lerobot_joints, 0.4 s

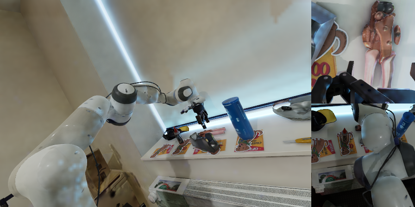R joints 22 64 -34 -59 33 115 68, 777 38 73, 0 1 -100, 98 19 0, 88. Camera 44 -459 400, 64 77 -4, 67 -59 -45
{"j1.pos": 21.6, "j2.pos": 63.5, "j3.pos": -33.7, "j4.pos": -59.0, "j5.pos": 33.0, "j6.pos": 114.6, "j7.pos": 68.2, "grip.pos": 100}

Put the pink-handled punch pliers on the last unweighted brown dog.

{"j1.pos": 20.5, "j2.pos": 68.9, "j3.pos": -33.2, "j4.pos": -55.6, "j5.pos": 34.1, "j6.pos": 116.2, "j7.pos": 69.1, "grip.pos": 100}
